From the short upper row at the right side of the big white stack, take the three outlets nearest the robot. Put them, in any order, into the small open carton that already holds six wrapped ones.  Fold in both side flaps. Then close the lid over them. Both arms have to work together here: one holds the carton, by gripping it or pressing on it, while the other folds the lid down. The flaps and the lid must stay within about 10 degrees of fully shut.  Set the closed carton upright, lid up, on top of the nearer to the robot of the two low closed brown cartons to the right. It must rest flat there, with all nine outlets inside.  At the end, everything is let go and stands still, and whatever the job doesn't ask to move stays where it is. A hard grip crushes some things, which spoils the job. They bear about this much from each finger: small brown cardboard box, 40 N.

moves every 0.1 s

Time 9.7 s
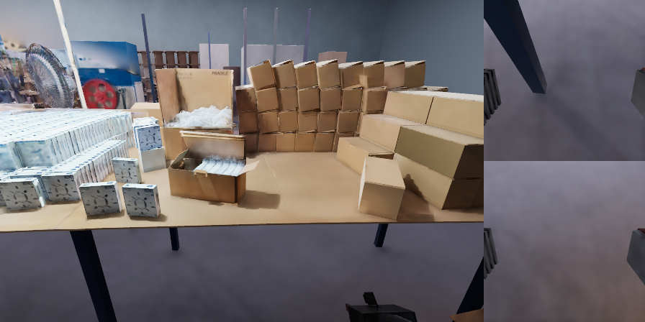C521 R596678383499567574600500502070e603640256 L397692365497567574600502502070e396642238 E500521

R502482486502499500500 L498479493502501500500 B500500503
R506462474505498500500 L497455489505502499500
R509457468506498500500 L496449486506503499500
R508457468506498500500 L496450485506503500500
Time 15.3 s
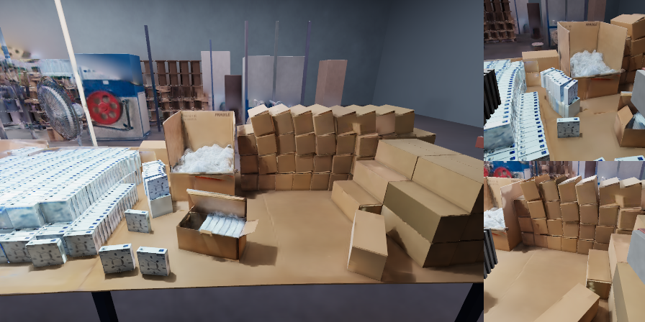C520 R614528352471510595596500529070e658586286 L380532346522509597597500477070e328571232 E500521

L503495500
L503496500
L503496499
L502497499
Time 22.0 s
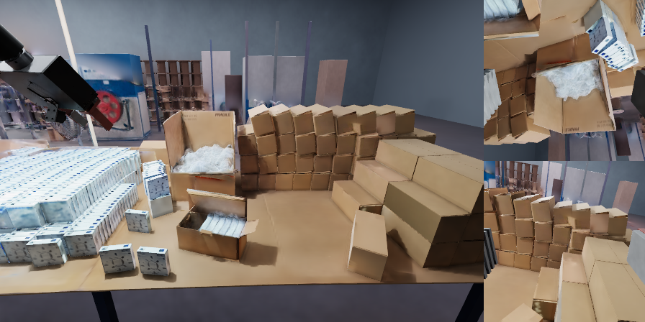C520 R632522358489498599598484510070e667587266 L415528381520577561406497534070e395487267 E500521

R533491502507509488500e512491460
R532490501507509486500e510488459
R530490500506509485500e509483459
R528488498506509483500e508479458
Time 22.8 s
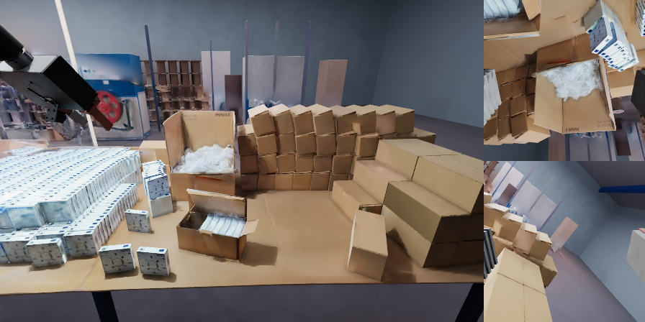C520 R655511357506475597575437479070e674568230 L415528381520577561406497534070e395487267 E500521

R503486494504504475500e495460467
R497488495503502474500e492457470
R491489494503501474500e489455473
R485492495502500473500e487454477
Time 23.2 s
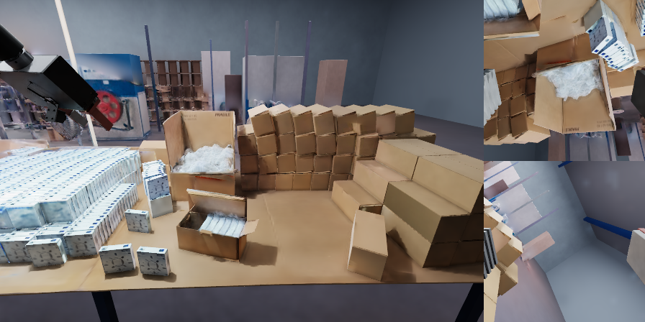C520 R653506355497468595545415472070e671551218 L415528381520577561406497534070e395487267 E500521

R479496496501498472500e484453482
R475499496500496473500e482453485
R471502495500495473500e480453490
R468505495499494475500e478454494
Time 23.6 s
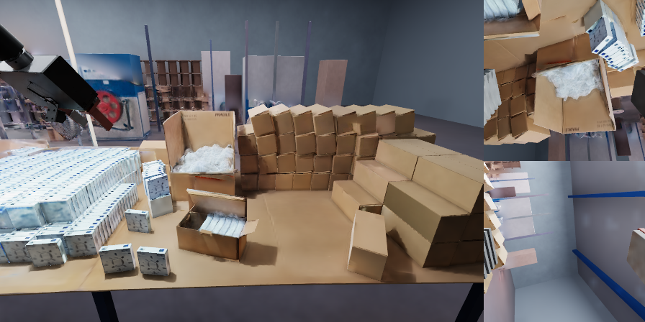C520 R641506352478471593509404472070e663531212 L415528381520577561406497534070e395487267 E500521

R467509495498492477500e477456498
R466513494498491476500e476459501
R466515494497491478500e476461504
R467516493497491480500e476464506
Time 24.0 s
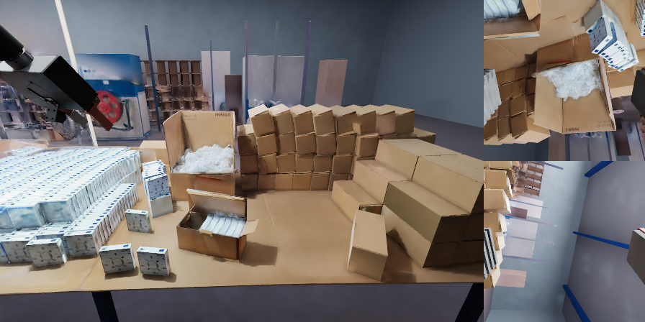C520 R627511349458483589481406473070e654515212 L415528381520577561406497534070e395487267 E500521

R469518492497490482500e477468508
R471518491496490484500e478472509
R474517490496491485500e479475509
R477516490497491487500e481478509
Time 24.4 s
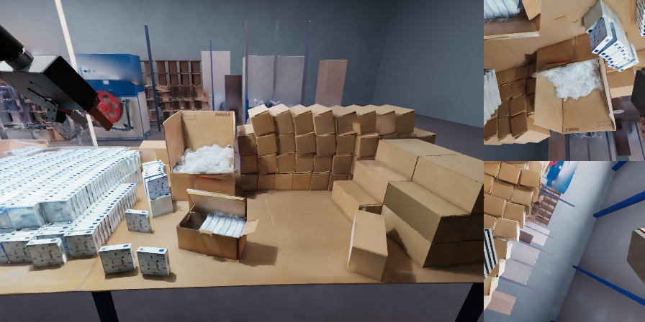C520 R615519345443499582463411473070e645503215 L415528381520577561406497534070e395487267 E500521

R480515491497492489500e483482510
R484512492497493491500e485485508
R488509493498495493500e488489507
R491507495499496495500e492492505
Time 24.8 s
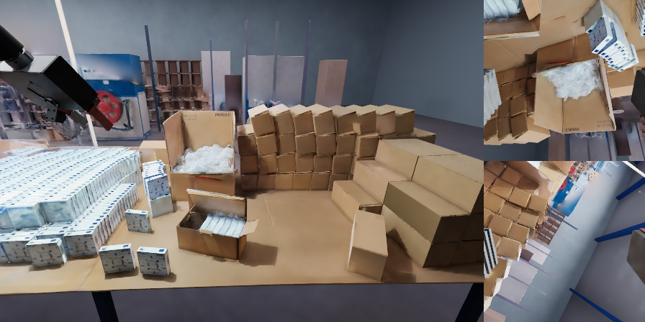C520 R608523342436508576455415472070e639498218 L415528381520577561406497534070e395487267 E500521

R495504497499498498500e496495503
R498501499e498498501
hold
hold
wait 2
